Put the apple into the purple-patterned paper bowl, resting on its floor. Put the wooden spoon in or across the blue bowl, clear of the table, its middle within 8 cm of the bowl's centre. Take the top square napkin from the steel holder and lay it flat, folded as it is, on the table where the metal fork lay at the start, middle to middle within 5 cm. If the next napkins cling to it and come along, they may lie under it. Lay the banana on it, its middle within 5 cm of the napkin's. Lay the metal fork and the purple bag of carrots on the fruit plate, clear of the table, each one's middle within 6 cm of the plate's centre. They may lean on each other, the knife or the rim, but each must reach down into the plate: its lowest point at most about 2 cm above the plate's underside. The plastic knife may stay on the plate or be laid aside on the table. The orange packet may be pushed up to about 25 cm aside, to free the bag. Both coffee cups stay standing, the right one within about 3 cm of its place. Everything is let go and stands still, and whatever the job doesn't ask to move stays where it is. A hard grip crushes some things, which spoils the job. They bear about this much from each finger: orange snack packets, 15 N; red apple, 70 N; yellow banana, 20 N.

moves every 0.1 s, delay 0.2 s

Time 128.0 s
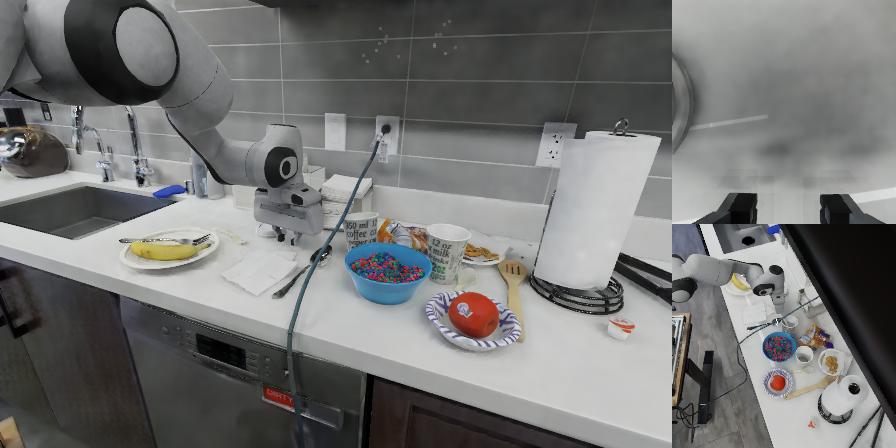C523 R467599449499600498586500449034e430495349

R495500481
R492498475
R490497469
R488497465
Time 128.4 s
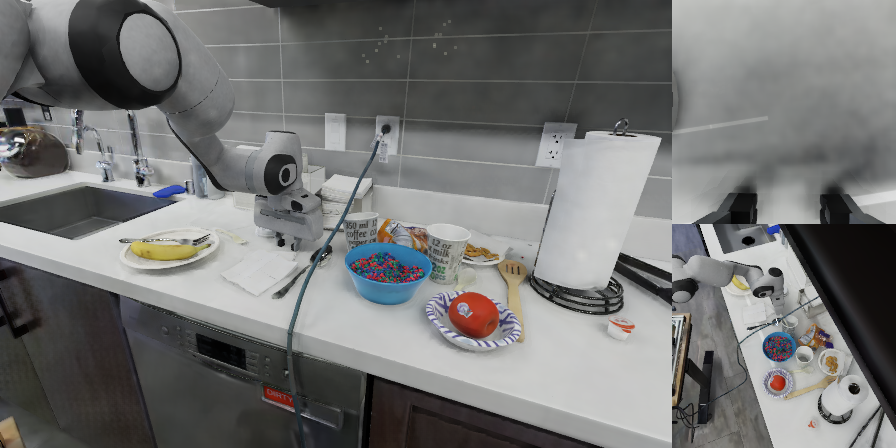C523 R467602448500600500586500449034e430495349

R488497464
R489497468
R490497470
R491497473
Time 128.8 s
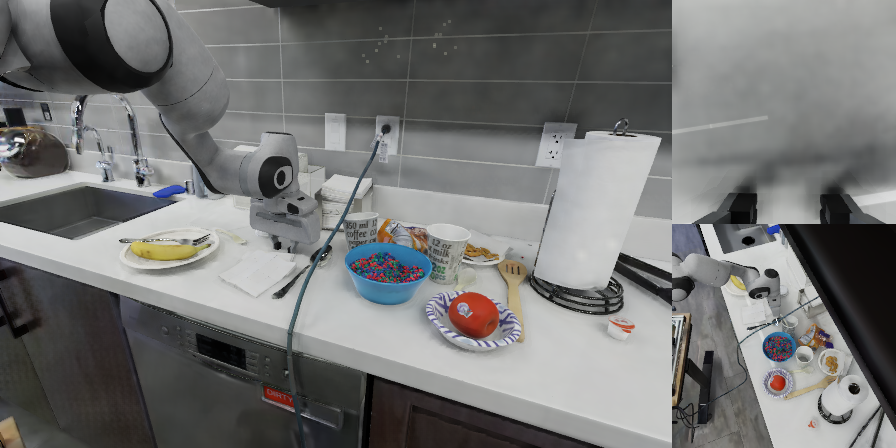C523 R465602443500600500586500449034e429491347

R492497475
R492497476
R493497479
R493497479
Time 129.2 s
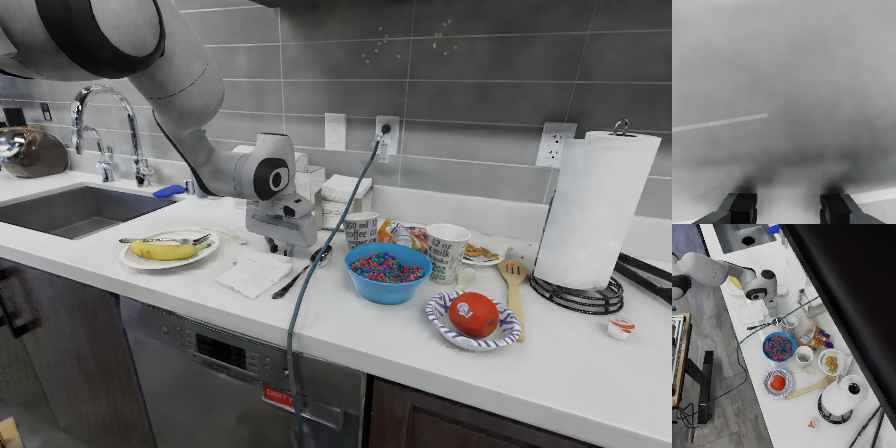C523 R464602439500600500586500449034e428488345

R493497479
R494497481
R494497483
R495497485
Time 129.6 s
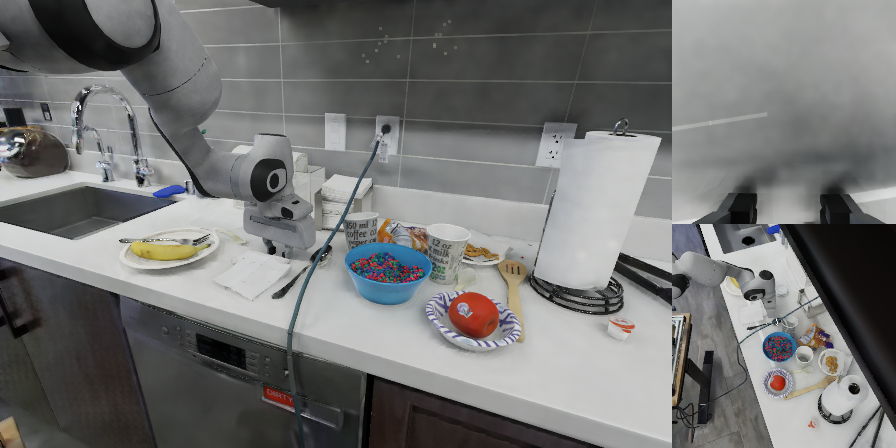C523 R463602437500600500586500449034e428486344

R496497487
R496497487
R496497489
R497498490
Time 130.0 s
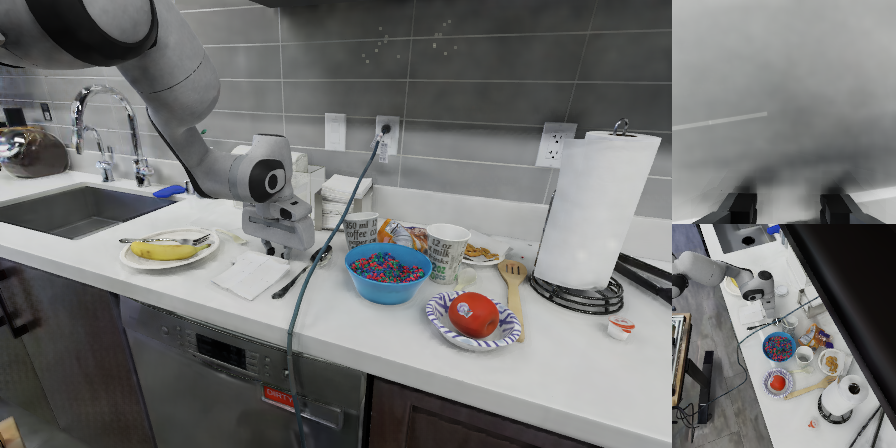C523 R463602435500600500586500449034e428485343

R498499494
R499501497
hold
R501502502
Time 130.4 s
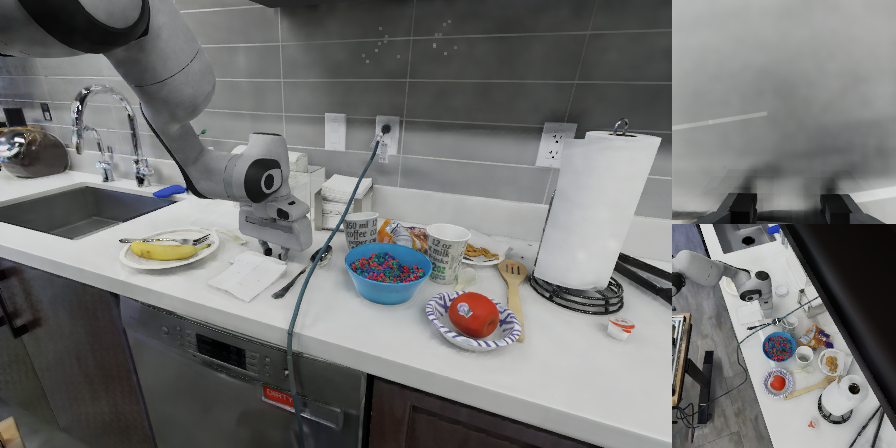C523 R461601433500600500586500449034e427483341

R501502503
R501502503
R501502503
R501502503
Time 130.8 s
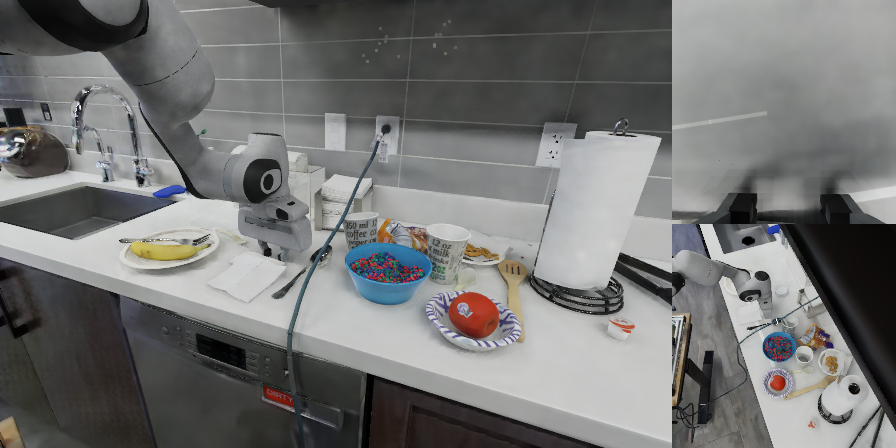C523 R461601432500600500586500449034e427483341

R501502503
R501502503
R501502503
R501502503
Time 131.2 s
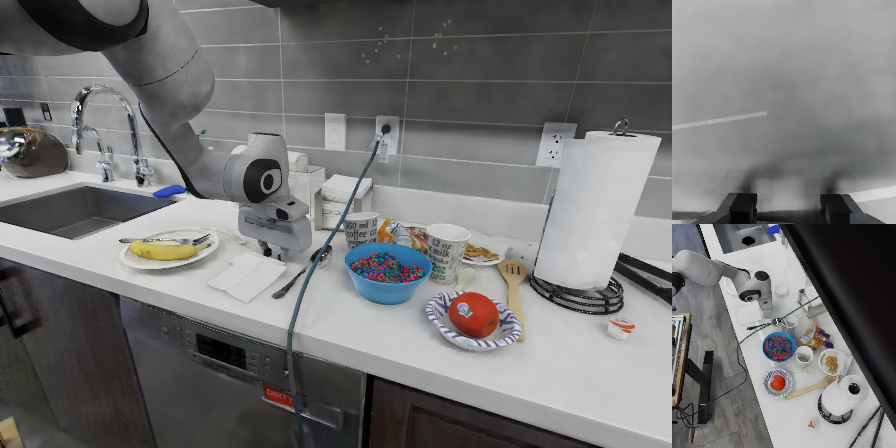C523 R461601432500600500586500449034e427483341

R501502503
R501501503
R501501503
R501501502
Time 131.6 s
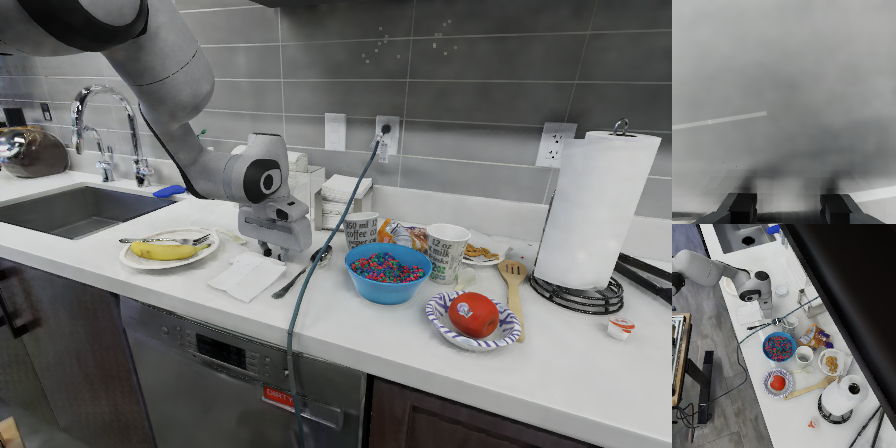C523 R461601432500600500586500449034e427483341

hold
hold
hold
hold
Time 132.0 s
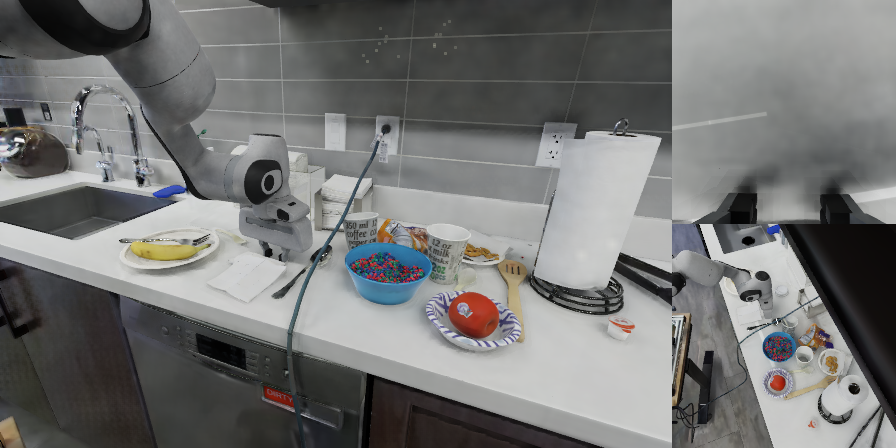C523 R462601433500600500586500449034e427483342

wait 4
R499499496
R499499494
R499496489
R499493484500501501500
R498482484
R497470485
R492463478500500501516
R488461471500500502516
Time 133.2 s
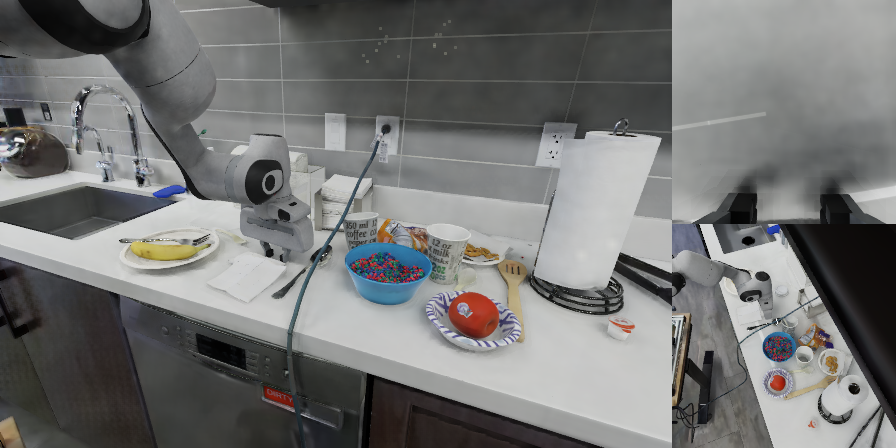C523 R463601432501600500586499449034e427482341

R481470458500499502509
R475479448499498502500
R472487444499497502500
R470490442500497501500
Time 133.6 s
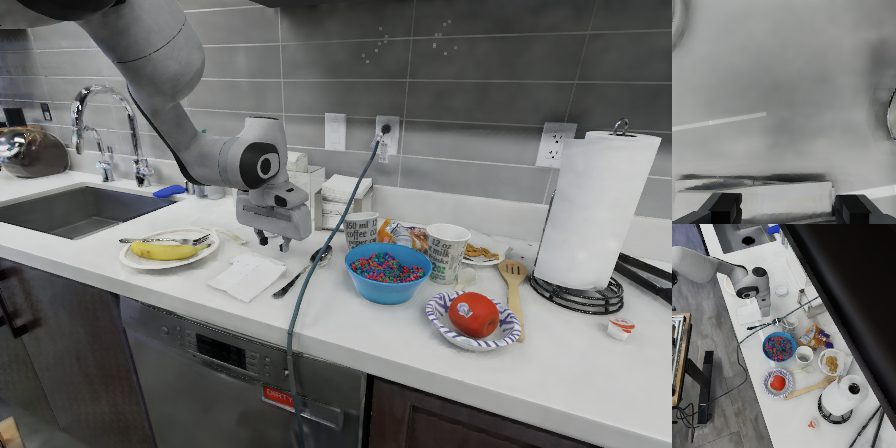C523 R461592428501600500586500448051e425476336

R470491443501496501500
R470491443502496500500
R471490443502495500500
R471490442502495500500
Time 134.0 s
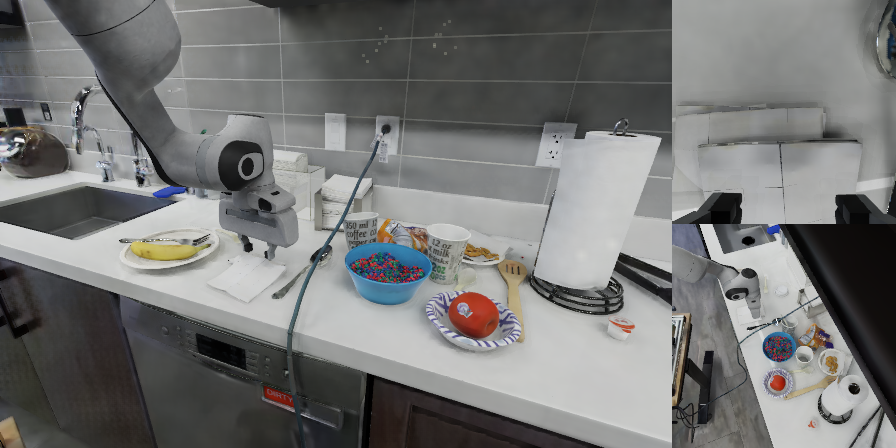C523 R455590416499600499586500449051e422469328

R471490443501495500500
R474491446501495500500
R477492451502495500500
R481493458502496500500
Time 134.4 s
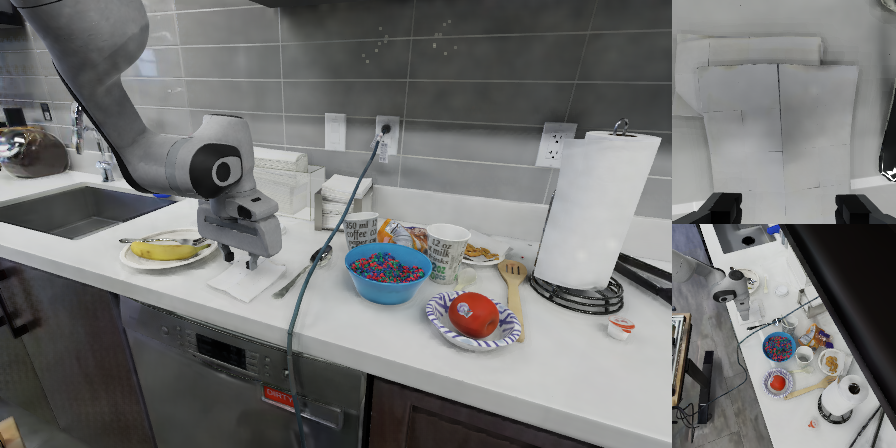C523 R448589403499600499587500451051e418463319

R484494463502496500500
R486494469502496500500
R488495474502496500500
R489495478502496500500
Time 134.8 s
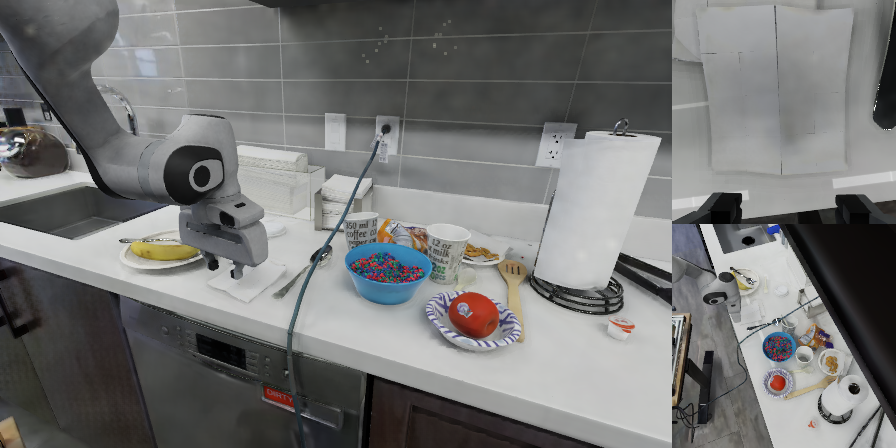C523 R444589393499600499587500451051e416459312

R490496479502497500500
R491496480501497500500
R491496480501497500500
R491496480502497500500
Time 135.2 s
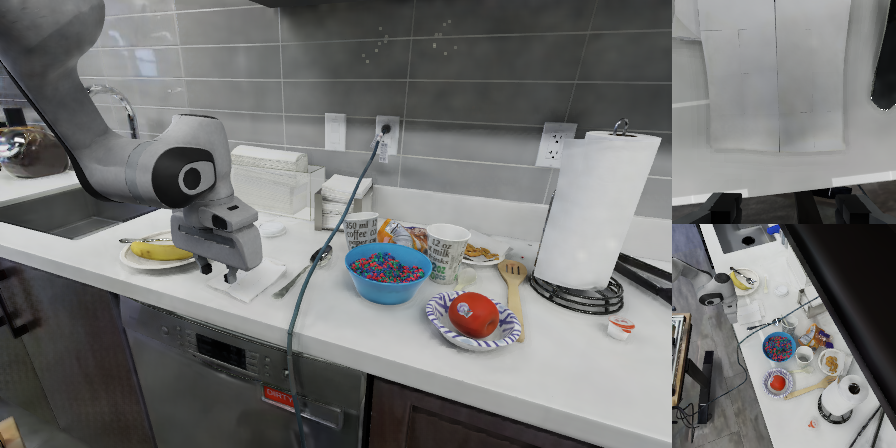C523 R442589389499600499588500452051e415458309

R492496482502497500500
R493496485502497500500
R493496487502497500500
R494496489502497500500
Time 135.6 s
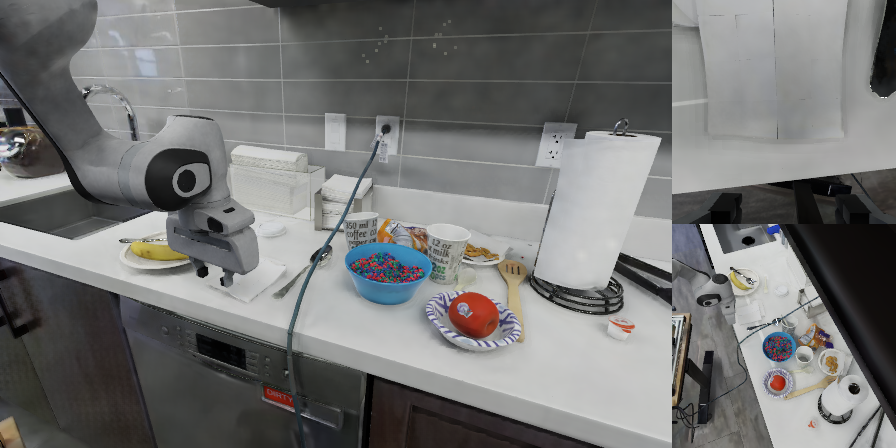C523 R441589387499600499588500452051e414457308

R494496489502497500500
R495496490501497500500
R495496490
R497497493
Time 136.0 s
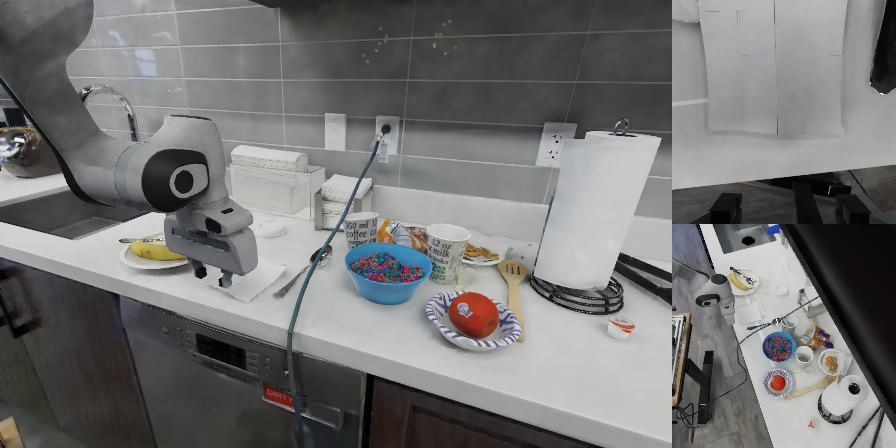C523 R441589386499600499588500453051e414457307

R499498496
hold
hold
R501502502
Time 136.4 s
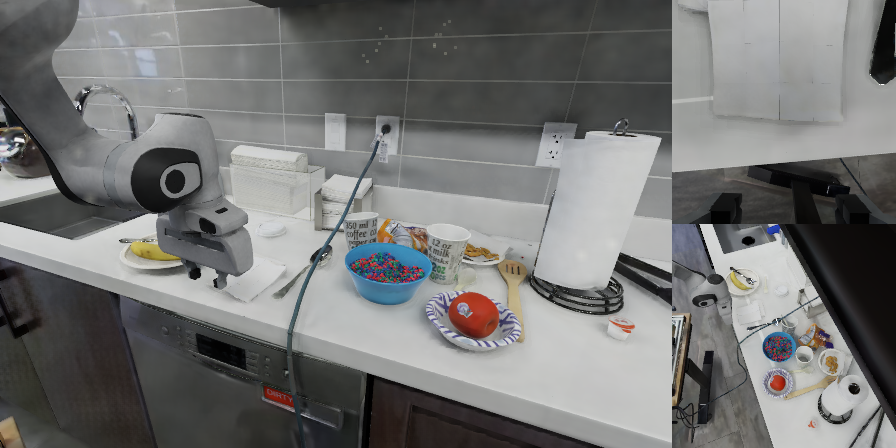C523 R439587383500600500589500455051e413456304

R501502502
R501502502
R501502502
R501502502
R501502502
R501502502
R501502502
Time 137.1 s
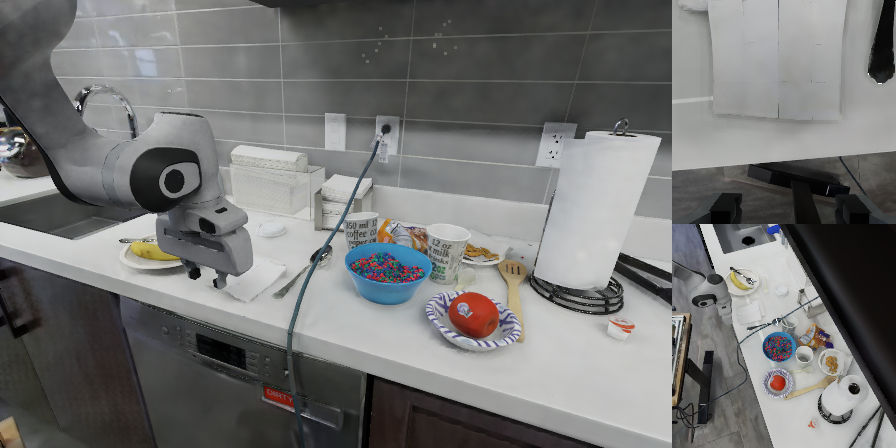C523 R440587383500600500589500455051e413456304

R500502502
R500502503
R500501503
R501501503
R501500503
R501500502
hold
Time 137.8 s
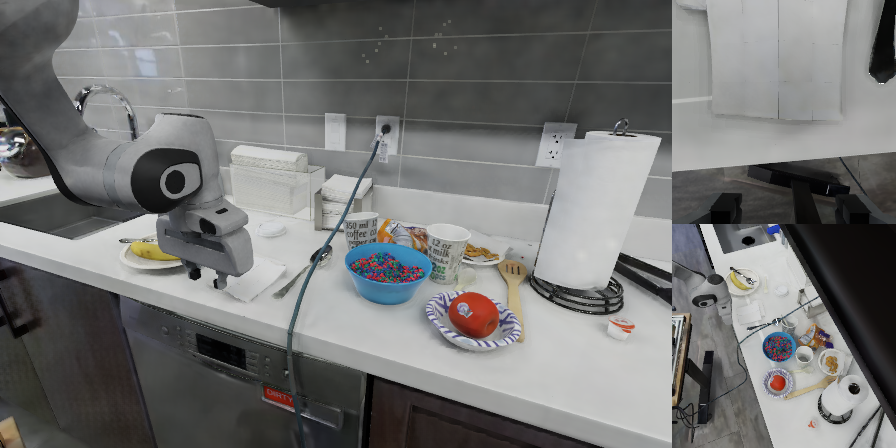C523 R440588383499600500589500454051e413456304

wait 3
R500505502
R500511504
R500522509500501500500
R500532513
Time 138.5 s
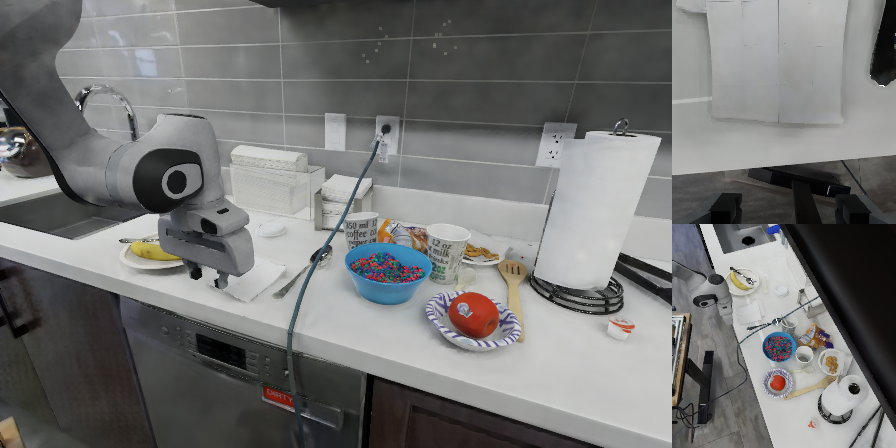C523 R440588384499600500589501454051e413457306

R500534514
R500533514
R501525513
R501518513
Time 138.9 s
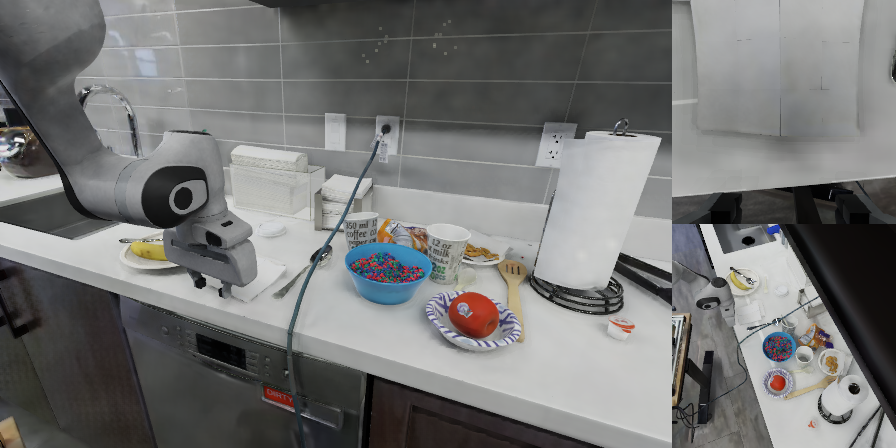C523 R440595386499600500589501454051e416459312

R503509514
R504503516
R505500518
R506499518
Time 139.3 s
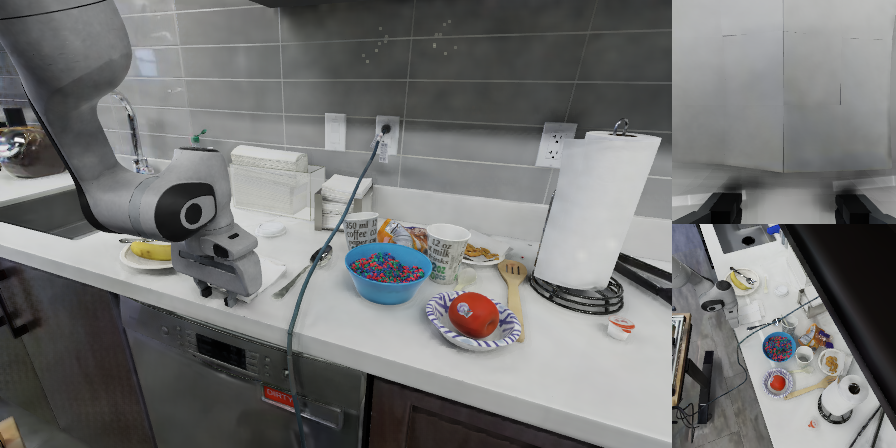C523 R441601389499600499589501454051e418463319

R506500517
R506500516
R505500512
R505500510
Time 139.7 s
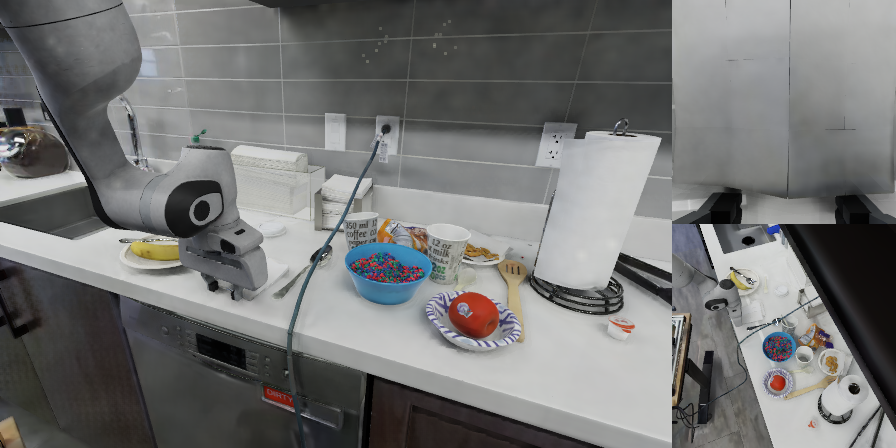C523 R443601394499600501589501454051e419464322

R505500508
R505500508
R504499507
R504499507
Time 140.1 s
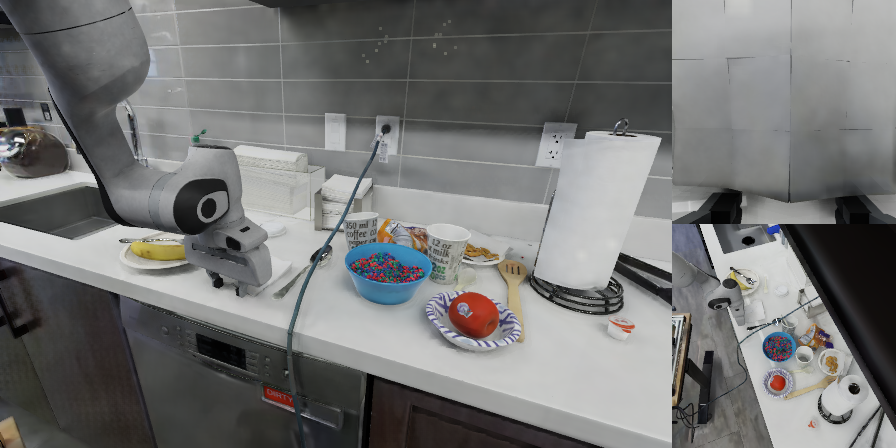C523 R444601398499600501589501454051e420466324

R504499507
R503499505
R503499503
R502499501
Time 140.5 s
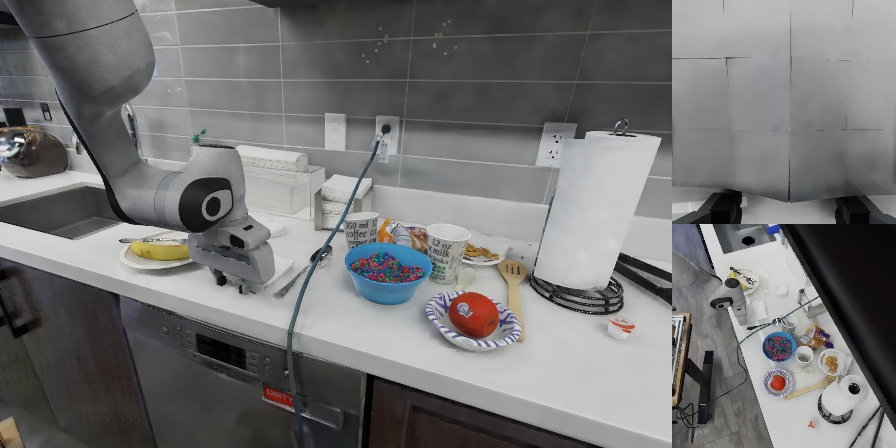C523 R445601400499600501589501454051e420466325

hold
R501498499
R501498499
R501498499
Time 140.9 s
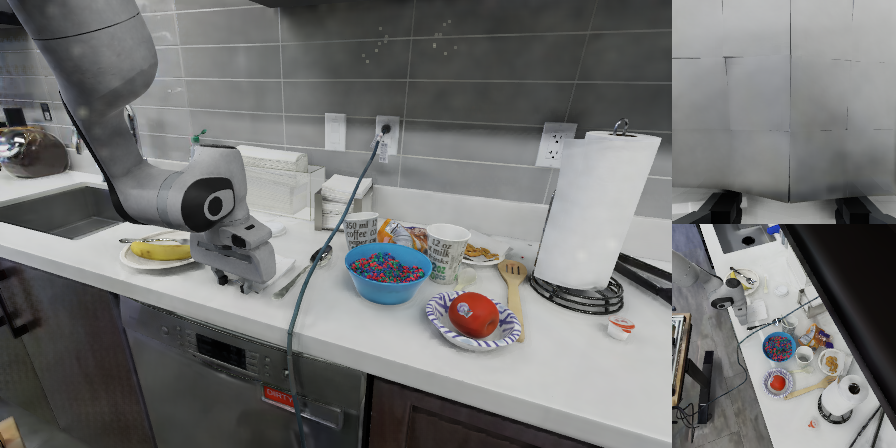C523 R445602401499600501589501454051e420467325

hold
hold
hold
hold
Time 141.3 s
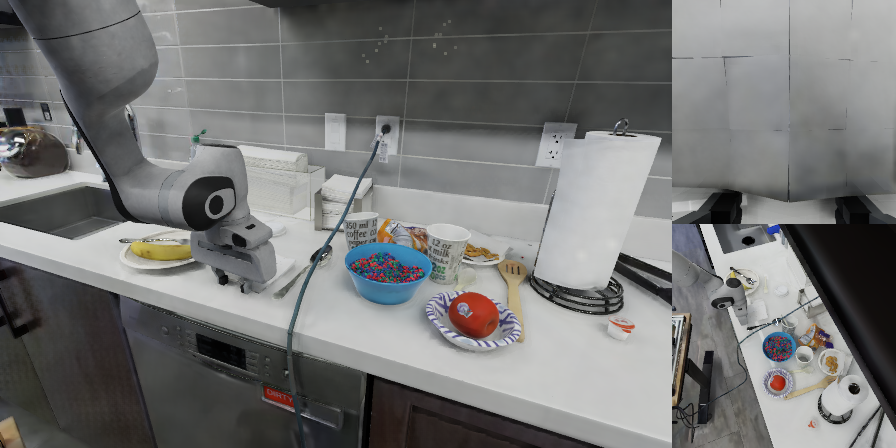C523 R446601400499600500589501454051e420467325

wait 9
R498498498
R497498497
R495493494
R493487490
R493474490
R492463489501501499500
R487456494501505499500
R482454499501509499500
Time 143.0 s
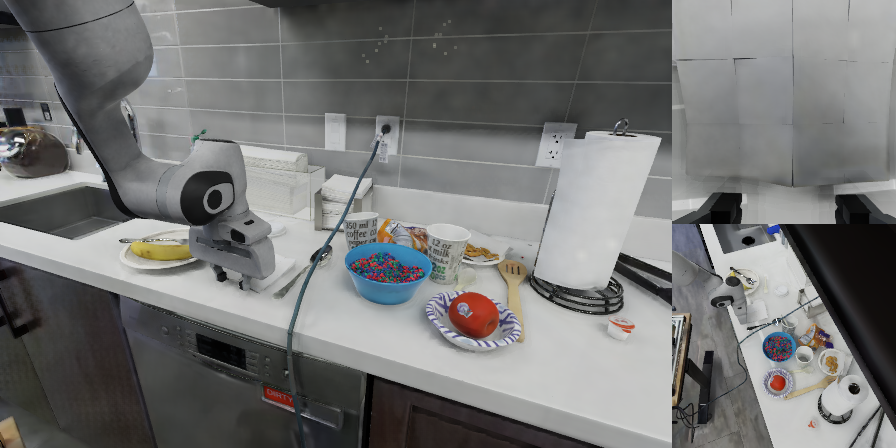C523 R445598400499600500589501454051e419465323

R473460506500515499500
R467468511500519499500
R474481509500515499500
R474484514500516499500
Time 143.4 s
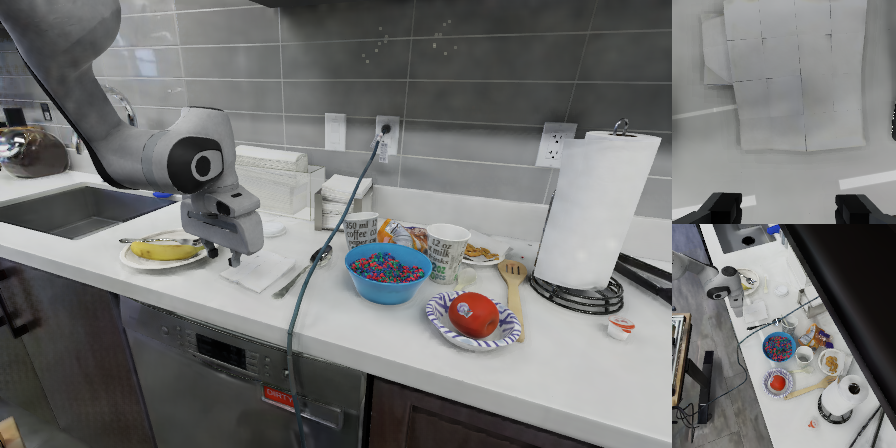C523 R440585402499600500583501445051e415460315

R475484518500519499500
R482487516500516499500
R477486519500517499500
R474485521499518499500
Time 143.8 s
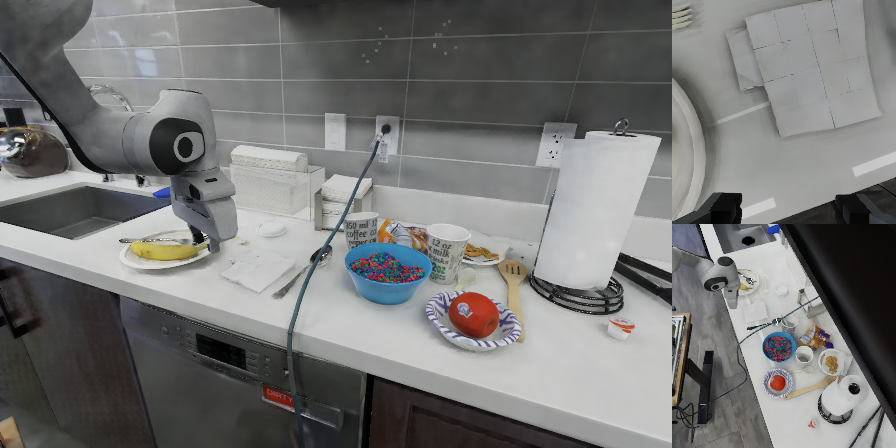C523 R431579406499600501572501431051e412459312

R479488517499515499500
R474491521499516499500
R471495523500518498500
R475499521500515498500
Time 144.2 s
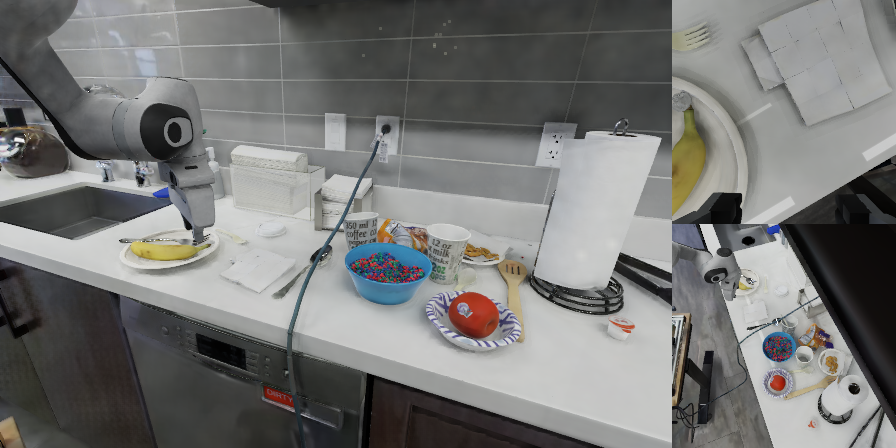C523 R424575411499600500559501419051e410459313

R472503524499516498500
R470507528499517499500
R475508526499515499500
R472509529499516499500
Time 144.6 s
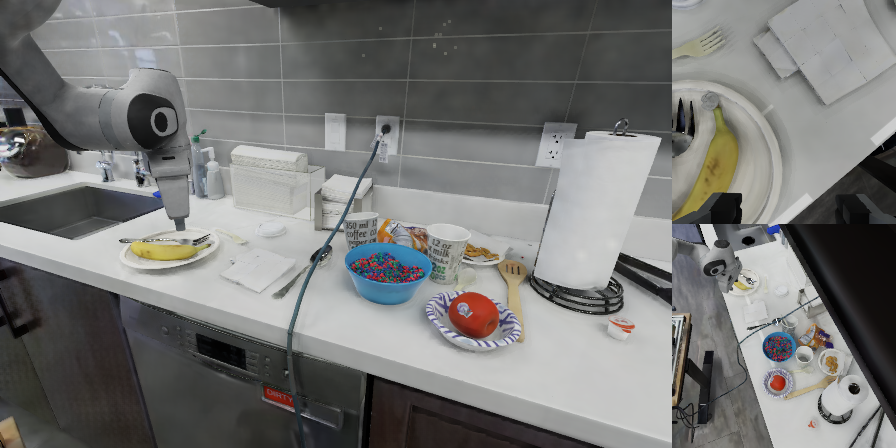C523 R415572416499600501544501410051e408459314

R471509530499517498500
R474508528499516498500
R476508526499514498500
R480508523499512499500
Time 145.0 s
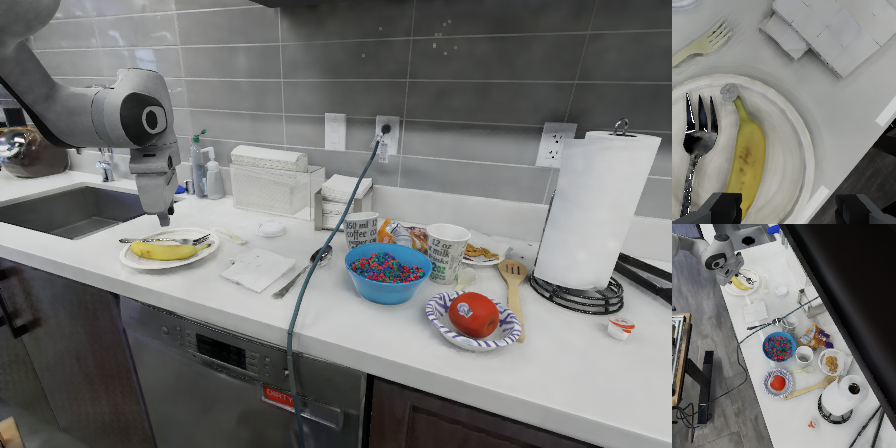C523 R406572422499600501528501404051e406461318

R484508521499510499500
R487507519499509498500
R489507516499507498500
R492507514499506498500
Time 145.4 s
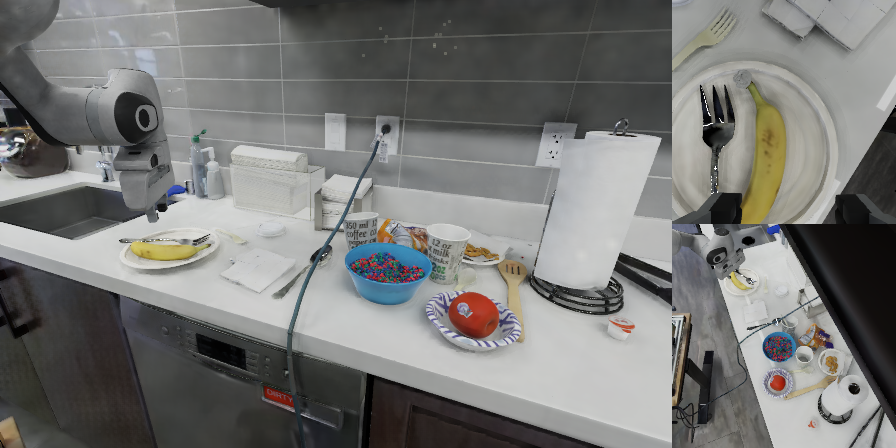C523 R399572427499600500516500401051e404463322

R493508513500505498500
R494508512500504498500
R494508512500504498500
R494507512500504498500
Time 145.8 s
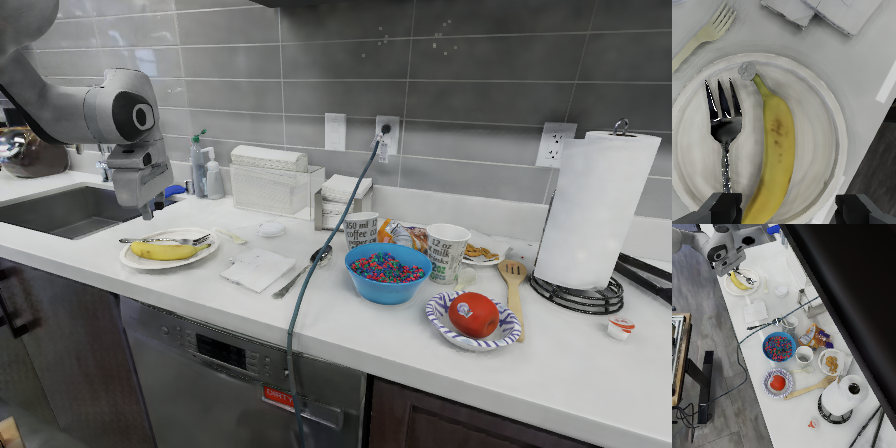C523 R395572429499600500509500400051e403464324

R496507510499503498500
R499507509
R501507508
R502508507
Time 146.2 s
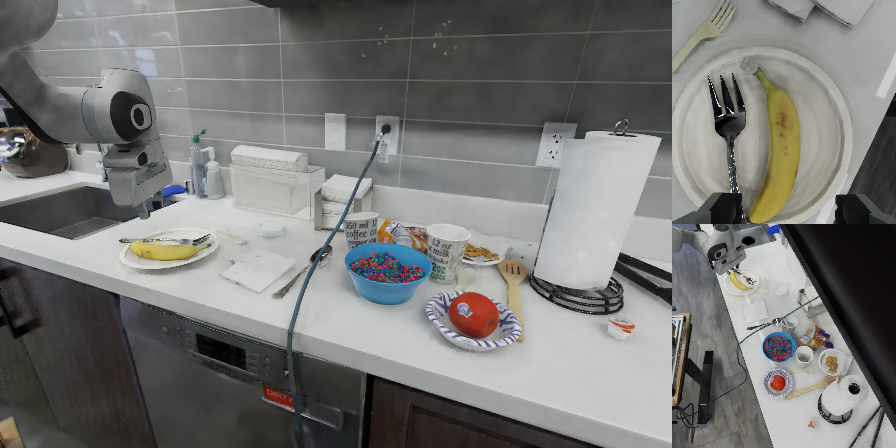C523 R393572430499600500506500400051e402465325

R502508506
R502508506
R502507506
R501505505
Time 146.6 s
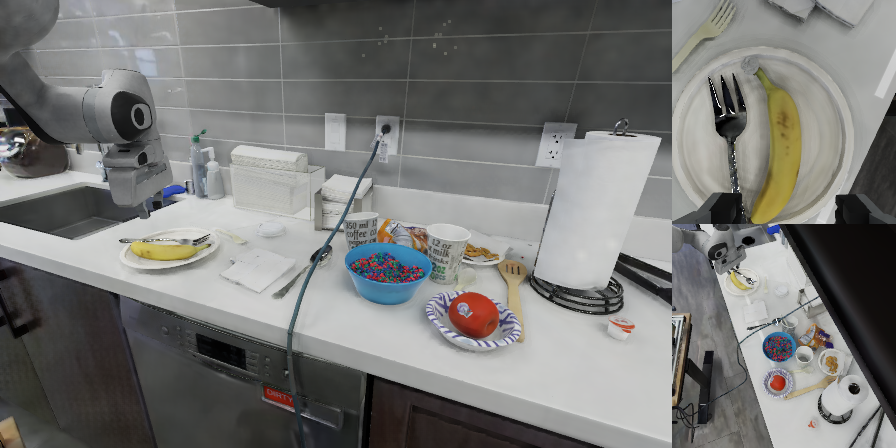C523 R393572431500600500505500400051e402466326

R501502503
hold
hold
R500498499
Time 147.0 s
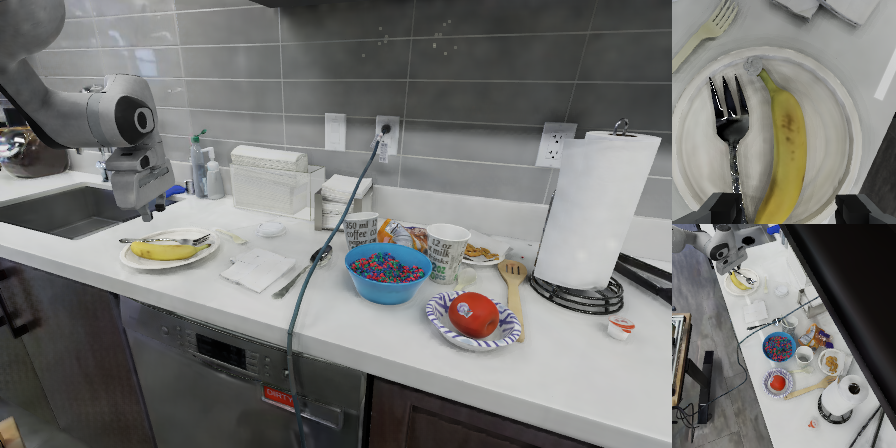C523 R394574433501600499505499400051e402467328

R500498498
R500498498
R500498498
R500499498
R500499498
R500499498
R500499498
R500499498
R500499498
R500499498
R500499498
R500499498
R500499498
R500500497
R500500498
R500501498
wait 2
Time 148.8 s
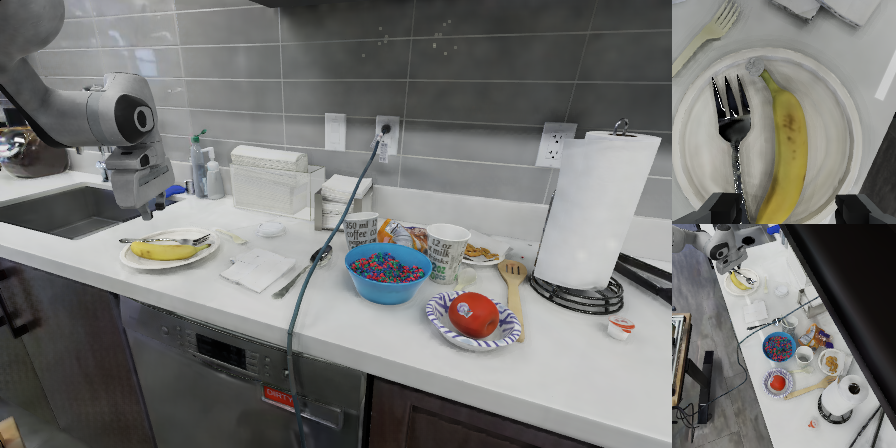C523 R393574433501600499505499400051e402467328

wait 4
R500505500
R500509500
R500521499501501501500
R499532500502502501500
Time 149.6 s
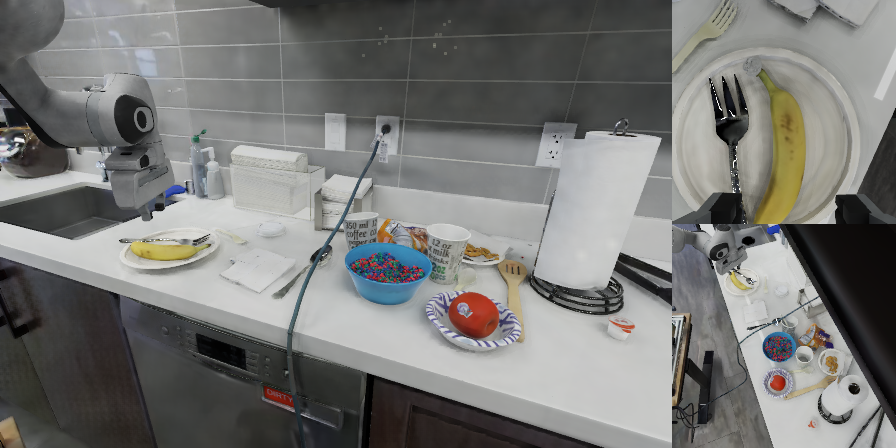C523 R394574432501600499505499400051e402467328

R499543502502503501500
R499548503501502501500
R499542505
R499537507
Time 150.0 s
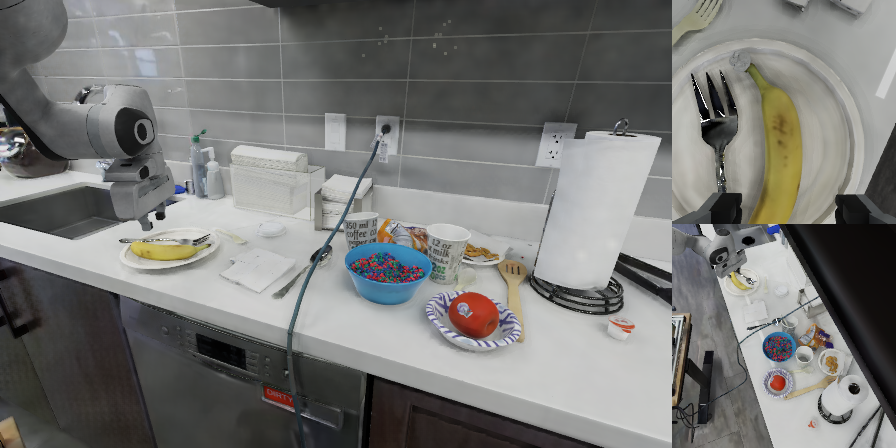C523 R394580430501600500504500400051e402468329

R499531508
R499526508501501501500
R499521508
R499519508
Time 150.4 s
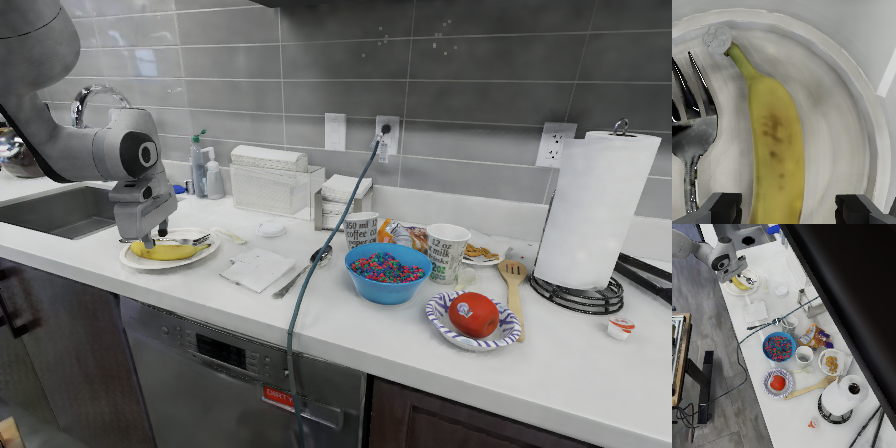C523 R394590429501600499503499400051e402471333

R499518508
R499517508
R499518508
R500516509
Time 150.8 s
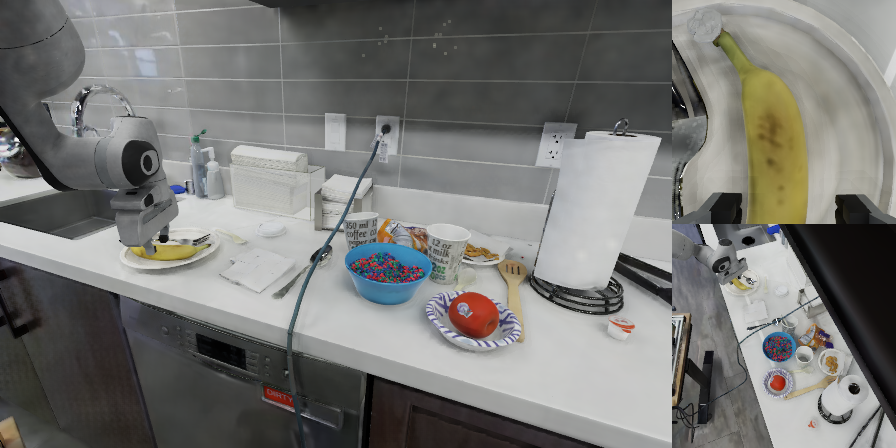C523 R393594429501600499503499400051e402473335

R500516509
R500516509
R500514509
R500512509
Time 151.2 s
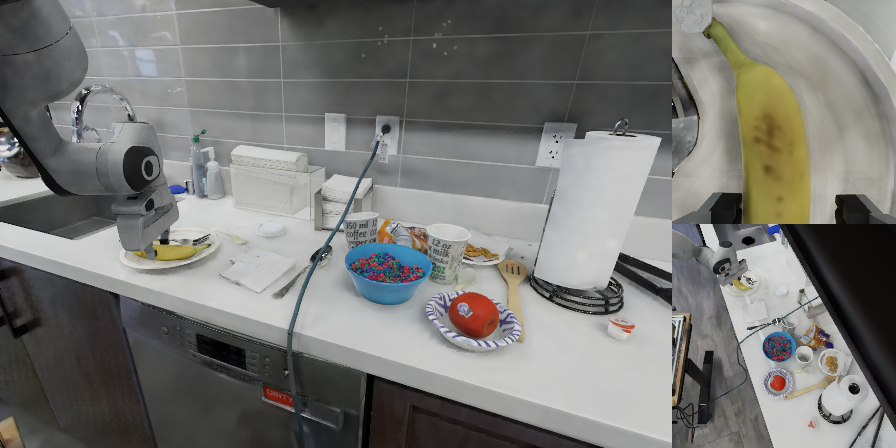C523 R393596429500600499503499400051e402474336

R500510509
R500509509
R500508508
R500506508
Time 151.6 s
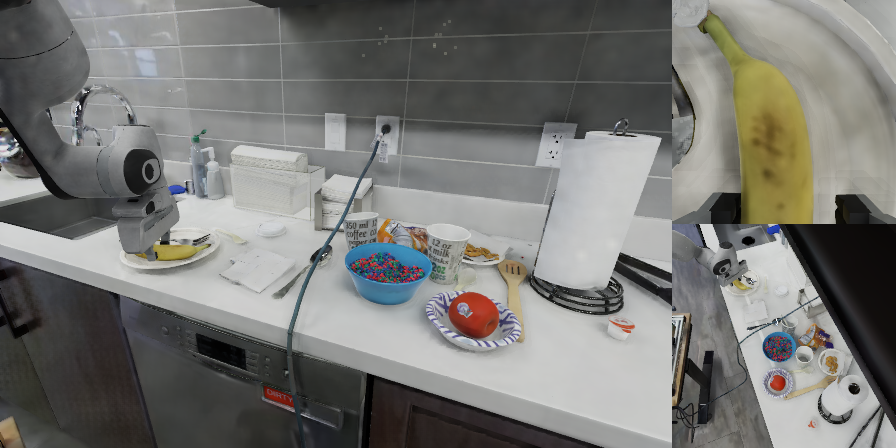C523 R393598430500600500503500400051e402474337

R500503507
R500500505501501501495
R500498502501501501495
R500498500500501500496
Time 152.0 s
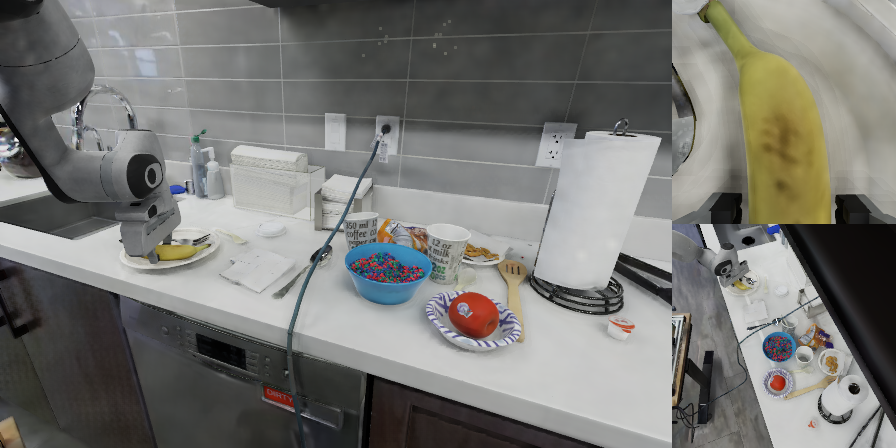C523 R393600431500600500503500400048e402476339

R499498498
R499498498
R499498498
R499498498
